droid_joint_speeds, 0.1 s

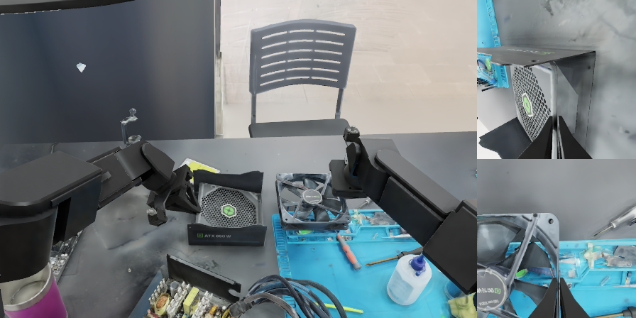R joints -58 36 64 -69 -68 -27 68, 582 -287 96, 28 3 -96, 1 -100 -3, 3. L joints 69 -7 -105 26 -40 4 64, 583 29 42, -11 -65 -76, 2 76 -65, 5. Camera 12 -26 761, 71 -4 -70, -2 -100 4

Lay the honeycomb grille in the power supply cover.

[-0.04, -0.04, 0.01, 0.06, -0.03, 0.05, 0.06, 1.00, -0.01, -0.02, 0.01, 0.00, 0.00, 0.07, 0.00, 1.00]
